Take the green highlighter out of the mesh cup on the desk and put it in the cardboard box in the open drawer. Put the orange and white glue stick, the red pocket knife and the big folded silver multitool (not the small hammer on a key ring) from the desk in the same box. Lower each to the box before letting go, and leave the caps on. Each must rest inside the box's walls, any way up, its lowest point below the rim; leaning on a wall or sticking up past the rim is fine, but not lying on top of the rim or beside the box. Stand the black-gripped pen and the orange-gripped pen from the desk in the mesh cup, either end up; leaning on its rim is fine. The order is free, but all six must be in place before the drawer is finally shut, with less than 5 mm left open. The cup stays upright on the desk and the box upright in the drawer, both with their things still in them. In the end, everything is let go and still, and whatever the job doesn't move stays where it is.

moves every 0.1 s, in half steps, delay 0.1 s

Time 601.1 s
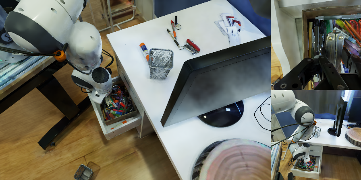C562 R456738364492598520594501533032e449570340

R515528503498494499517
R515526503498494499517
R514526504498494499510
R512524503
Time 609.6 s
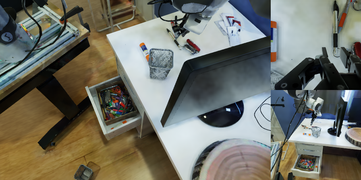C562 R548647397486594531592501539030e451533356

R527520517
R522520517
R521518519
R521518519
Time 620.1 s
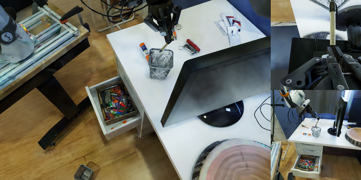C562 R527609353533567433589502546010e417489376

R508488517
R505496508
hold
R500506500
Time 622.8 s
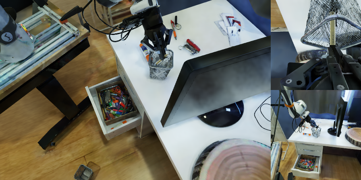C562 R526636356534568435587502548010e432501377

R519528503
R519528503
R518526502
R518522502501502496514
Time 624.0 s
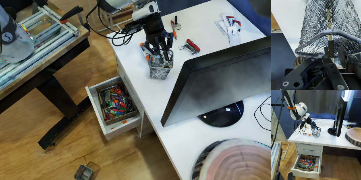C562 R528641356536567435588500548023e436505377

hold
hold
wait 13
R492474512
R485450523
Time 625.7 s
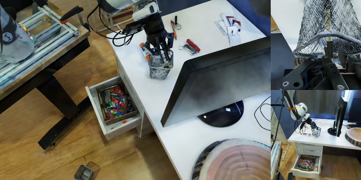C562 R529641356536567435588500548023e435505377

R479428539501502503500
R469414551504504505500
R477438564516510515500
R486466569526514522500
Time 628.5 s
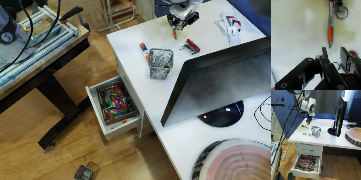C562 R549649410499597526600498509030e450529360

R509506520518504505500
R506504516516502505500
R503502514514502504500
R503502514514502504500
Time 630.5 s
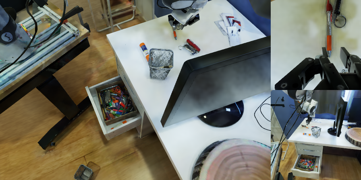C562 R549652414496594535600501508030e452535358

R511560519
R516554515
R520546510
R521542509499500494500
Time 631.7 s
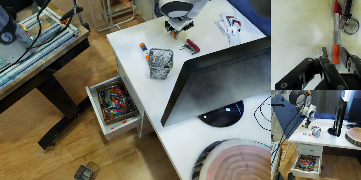C562 R548665420493593535599503509030e455543362

R514520497497500493500
R514518497497500493500
R516514498497500493500
R516514498497500493500
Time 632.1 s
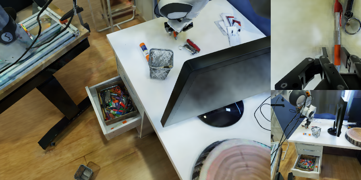C562 R547666420494593535600503509030e455544362

R516514498497500493500
R514514497497500493500
R513514499497500493470
R508510498498500496470
R506506499499500497473
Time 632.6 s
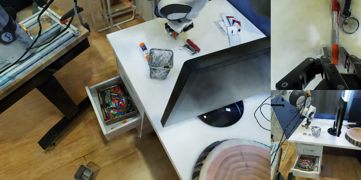C562 R549667420496594535600501509022e455545363

R498506499498500499483
R497506498499500502490
R497506498499500502490
R497506498499500502490
R497506498
R497506498
R497506498
R497504498
R497506498
R497506498
R497504498
R497506498
R497506498
R497504498
R497506498
R497506498
R497504498
R497506498
R497506498
R497504498
R497504498
R492478497
R489452495
R487408494
R485364490496500499490
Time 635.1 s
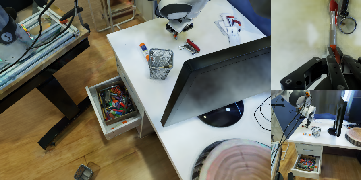C562 R550666420497594534600499510010e455544363

R473338473483494501490
R464362474483494503490
R451368458473490504490
R445386442464488500490
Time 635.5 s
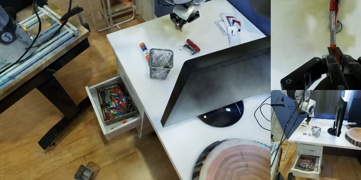C562 R552650418498596529599498513010e452534364

R442394428456486498490
R440396423451484494490
R438396423448484495490
R438396423448484492490
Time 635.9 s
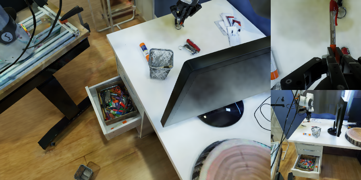C562 R549639409500599510598498521010e447522366

R438396423449484491490
R435398420450484489490
R435400417450484489490
R431404412451484487490
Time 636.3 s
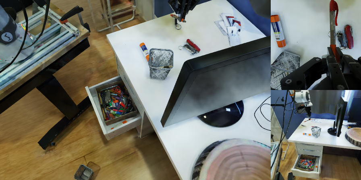C562 R546627399506599486595498532010e440511371

R428406410452486485490
R426412409455488485490
R424418408456488483490
R431432426465490487490
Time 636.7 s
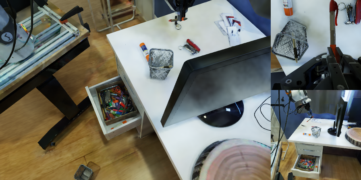C562 R542617387516592464592500540010e432501374

R431440426470492488490
R432444425471492486490
R435450424472492484490
R433456423475492484490
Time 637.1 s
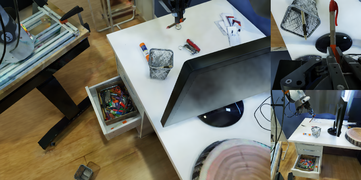C562 R537610375524582449590501544010e425495375

R434462429480494487490
R436466437483496489490
R441470447485496490490
R449474462489496491490
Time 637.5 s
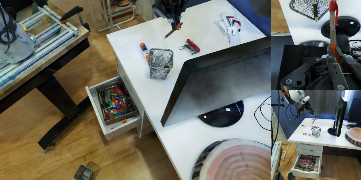C562 R533606364530574440589502546010e419491375

R453480469493496493490
R457482474496498495490
R461484479498498496490
R464484481499498494490
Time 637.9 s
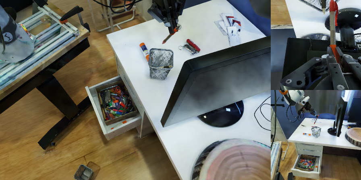C562 R530605358533569436588502547010e416489374

R463484483
R463486483498498496490
R463486483
R465486487
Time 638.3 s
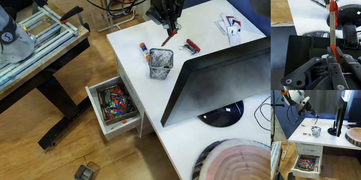C562 R529605355534568435588501548010e415488374

R469486492
R472486496
R472486499
R472488499
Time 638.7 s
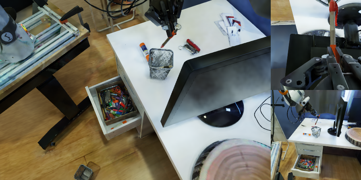C562 R528604354534567434588502548010e414488374

R472488499
R475488498
R482490498
R488494500
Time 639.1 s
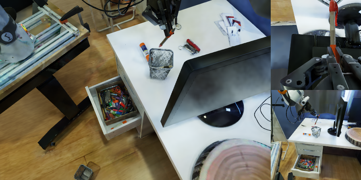C562 R526603354535567435588501548010e412487374

R496500502
R501504503
R505504503
R506504502
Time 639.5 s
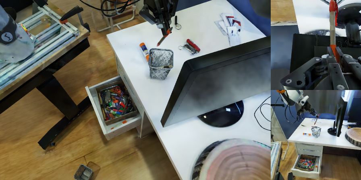C562 R524602354535567435588500548010e410486374

R507504500
R507504500
R507504500
R507504500
R507504500
R507504500
R509526501498490499490
R510550499498480499490
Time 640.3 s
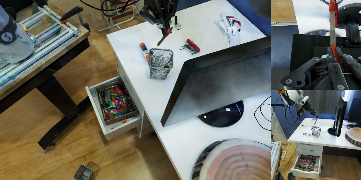C562 R524603354535567435588500548010e410486374

R507578500500482500490
R498598496502488501490
R495584497502494501490
R496584499
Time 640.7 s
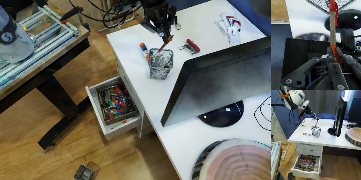C562 R526613354542566438583500556010e416489372

R500584500
R503570499
R506572499
R507566497
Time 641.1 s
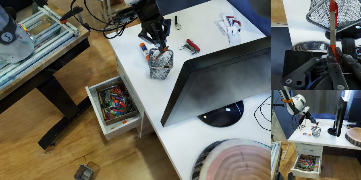C562 R525624354542567439582500557010e422493371

R508562498
R507552497
R507542497
R507532497
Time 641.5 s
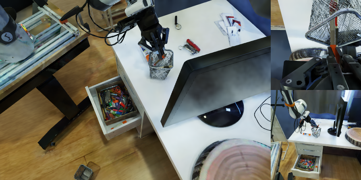C562 R525634354542568439582500557010e429498370

R507524497
R507520497
R505516496
R503516495
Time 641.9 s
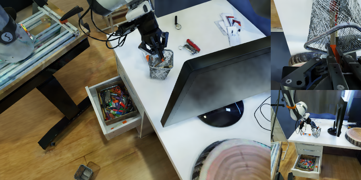C562 R525639355542568440582499557010e432501370

R503516495
R503512495
R503506495496500499514
R504500493496500499513
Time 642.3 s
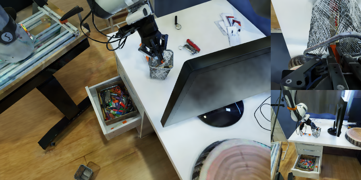C562 R525642355542568440582499557010e433502370

R503496495496500499513
R503494495
R503494495
R501494496
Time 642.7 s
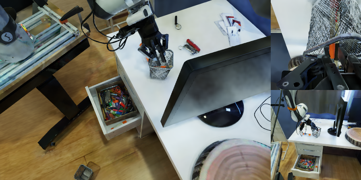C562 R525642354542568440582499557023e434503370

R501496498
hold
hold
hold
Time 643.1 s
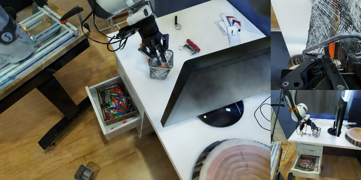C562 R526642354542567439582500557023e434503371

hold
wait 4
R492478509
R485456519
R478434531
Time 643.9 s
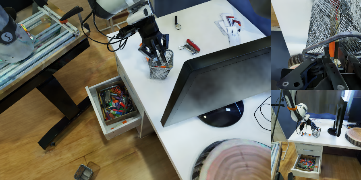C562 R526641354542567439582500557023e433502371

R469414540
R486426555508498510500
R503444564518498516500
R511466553518496516500
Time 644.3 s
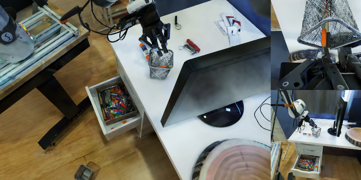C562 R526634359542568440583499556023e430499373

R533494552524496518508
R548516551527494520508
R560530551531496522506
R574540555533494522500
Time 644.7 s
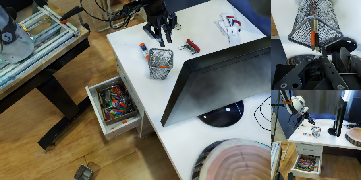C562 R529630368537575445583500556032e428497373

R582548558535494523500
R582550558533494522500
R585550560536496521500
R588548562536496521500
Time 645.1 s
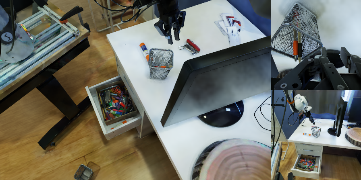C562 R539634376528587458582502557031e435504370

R585544560535496520500
R584544557533496522508
R584544557532496524508
R584540555531498522506
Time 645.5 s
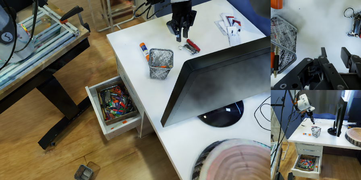C562 R549639385519594472581501559036e443515367

R583540552532498521500
R578536549530498520500
R571534541530500517500
R562528536525500514500
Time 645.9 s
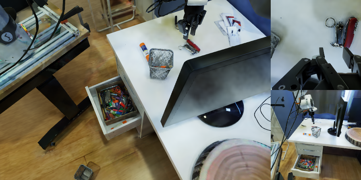C562 R559644392510598484580502560040e450528366

R552522527521500511500
R544518524517500511500
R538514522513500509500
R533510519513500506500
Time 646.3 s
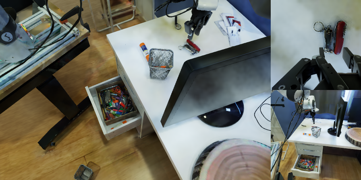C562 R564647396504600492580501560040e454539368

R530508517513500506500
R527508513513500506500
R526506512513500506500
R524506511513500506500
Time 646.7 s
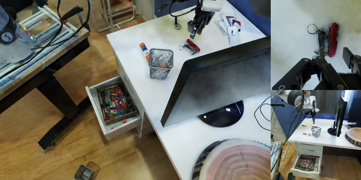C562 R567649398502600495580502560040e456546371

R519504508509500504500
R517502504508500503500
R512500500506500502500
R508498498506500502500
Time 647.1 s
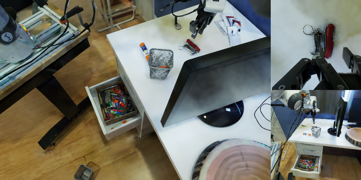C562 R569649400500600497580502560040e456551373

R506498499506500502500
R504498498506500502500
R504498498506500502500
hold
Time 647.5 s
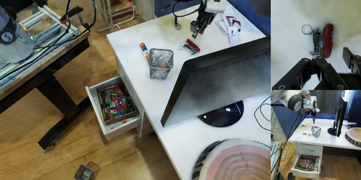C562 R570649400500600498580501561040e457553374

hold
hold
hold
hold
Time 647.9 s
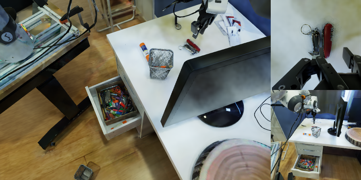C562 R570649400500600500580500561040e457554374

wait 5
R500524500
R502544501
R503550499
R507554500
R511548502
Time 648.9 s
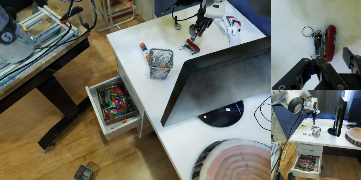C562 R569654399498600501580501561040e457557374

R514540504
R517534504497500493500
R519522503497500493500
R521518501497500493500
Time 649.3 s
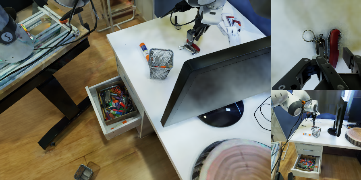C562 R568660400496600502580502560040e457561375

R519518500495500492500
R516516501495500492500
R513518499495500492500
R513518499495500492500
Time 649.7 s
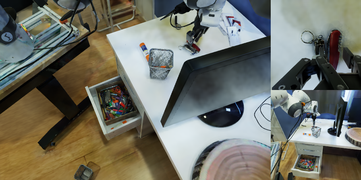C562 R568662400497600502580501560040e457564375

R513516499494500494500e500512512
R511514498496500495500
R513512502497500493500
R515508503497500493500
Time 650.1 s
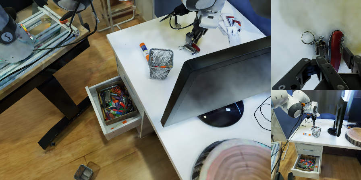C562 R568664399497600501580502560040e457564375

R516506501497500493500
R516504501497500493500
R516504501495500492500
R516504501495500492500
R513504502496500495461
